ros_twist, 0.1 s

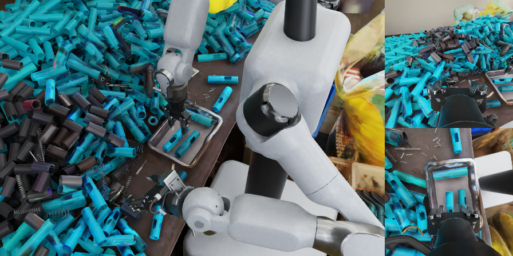R 319 4 46, 0 0 -100, -98 21 1, 42. L 296 316 156, 78 -23 -58, -28 -96 2, 88. Camera -105 830 1217, 26 -57 -78, -91 -41 0

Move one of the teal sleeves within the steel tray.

right_twist: {linear: {x: 0.004, y: -0.003, z: -0.071}, angular: {x: 0.00, y: 0.00, z: 0.00}}
right_gripper: {position: 0.041}
left_twist: {linear: {x: 0.000, y: 0.000, z: 0.000}, angular: {x: 0.00, y: 0.00, z: 0.00}}
left_gripper: {position: 0.088}
